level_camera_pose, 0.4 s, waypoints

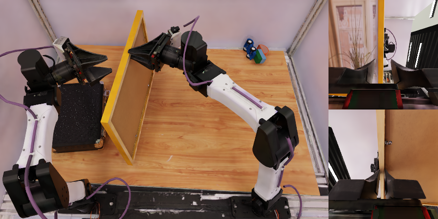R -102 570 546, -89 1 45, 1 100 -1, 15. L -185 566 498, 85 0 53, 0 -100 0, 51. Camera 950, -1 86 52, 100 2 0
R474642387411501545501600499015 L454641375585500553500400500051

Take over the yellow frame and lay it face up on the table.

R475641386411499545500600501000 L454642374585500553500400500051
